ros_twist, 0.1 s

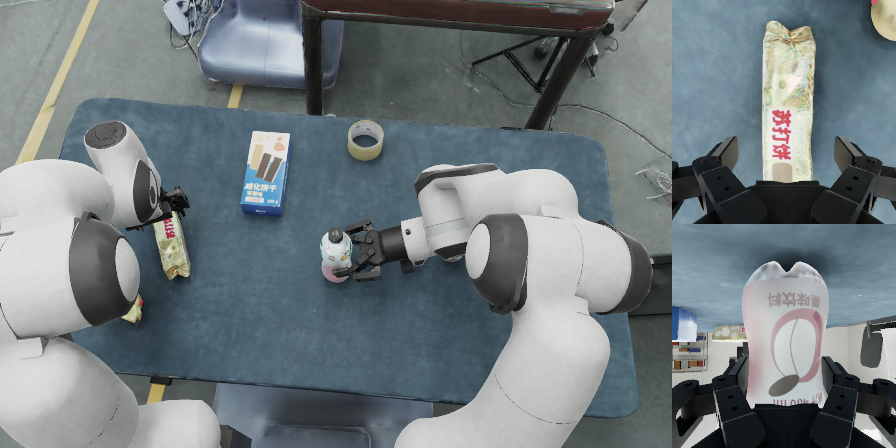R 426 -16 82, -20 94 -29, -98 -21 0, 60. L 475 381 99, 0 0 -100, -42 91 0, 82. Camera -22 -35 1162, 44 2 -90, 8 -100 1

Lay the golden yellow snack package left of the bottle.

right_twist: {linear: {x: 0.000, y: 0.000, z: 0.000}, angular: {x: 0.00, y: 0.00, z: 0.00}}
right_gripper: {position: 0.021}
left_twist: {linear: {x: 0.000, y: 0.000, z: 0.000}, angular: {x: 0.00, y: 0.00, z: 0.00}}
left_gripper: {position: 0.082}
